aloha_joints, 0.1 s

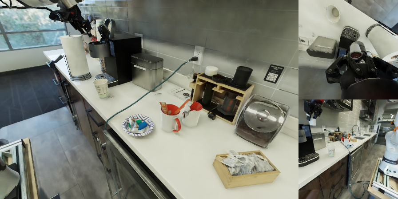R joints 30 1 8 -102 -9 133 16, 560 406 368, 43 22 -87, -43 90 2, 49. Camera 256 -573 510, 54 66 -53, 78 -62 2
[0.522, 0.020, 0.135, -1.789, -0.151, 2.320, 0.279, 0.56]

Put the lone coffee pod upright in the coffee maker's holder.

[0.566, 0.192, 0.147, -1.532, -0.263, 2.186, 0.458, 0.34]
